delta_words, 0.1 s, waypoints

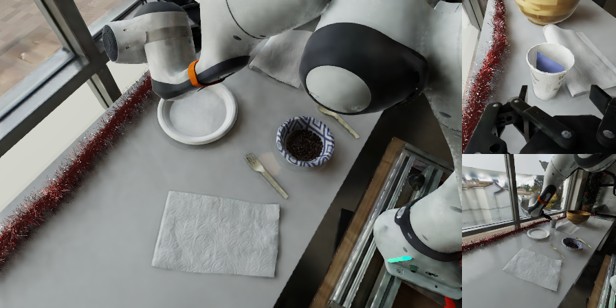R -27 615 664, 62 51 60, 71 -2 -71, 88. Camera 735, 0 90 44, 100 0 0

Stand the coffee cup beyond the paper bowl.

R right 2 up 15 away 10 tipaway 3 cw 1 tipright 1 close 1
